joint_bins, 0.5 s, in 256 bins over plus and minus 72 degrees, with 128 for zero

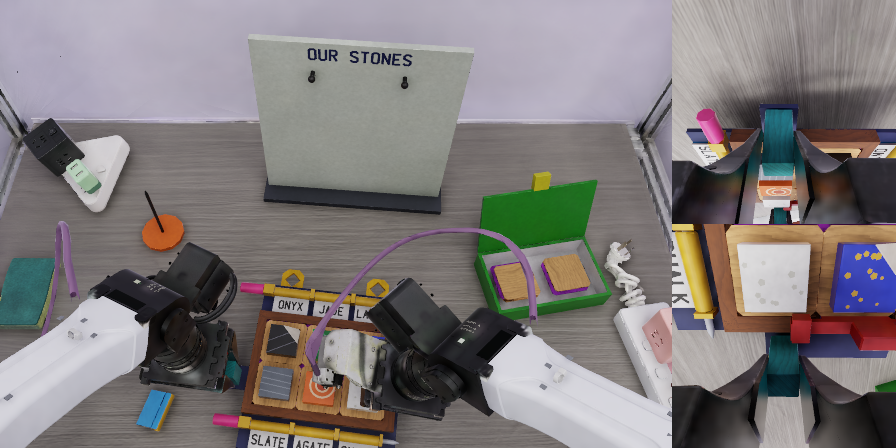R joints 42 90 59 -42 -6 -40, 229 -99 82, 15 29 -95, 98 -13 11, 22. L joints -27 92 60 -52 -3 -109, 262 143 75, 12 -1 -99, 98 -13 12, 22. Camera -11 2 861, 54 -1 -84, -1 -100 1

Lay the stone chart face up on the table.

128 128 128 128 128 128 0 128 128 128 129 128 128 0
